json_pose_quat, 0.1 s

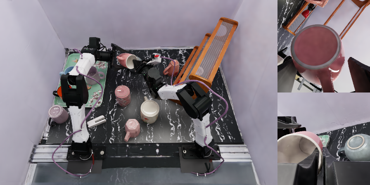R 476 40 198, 92 36 13, 36 -71 -60, 8. L 485 104 202, 25 -89 -39, 60 -18 78, 89. Camera -179 20 953, 50 1 -86, 0 -100 -1
{"right": {"position": [0.476, 0.040, 0.198], "rotation": [0.367, -0.653, 0.090, -0.656], "gripper": 0.008}, "left": {"position": [0.485, 0.104, 0.202], "rotation": [0.545, 0.764, 0.337, -0.078], "gripper": 0.089}}

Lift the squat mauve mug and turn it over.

{"right": {"position": [0.468, 0.025, 0.233], "rotation": [0.371, -0.648, 0.092, -0.659], "gripper": 0.000}, "left": {"position": [0.498, 0.153, 0.197], "rotation": [0.534, 0.766, 0.349, -0.079]}}
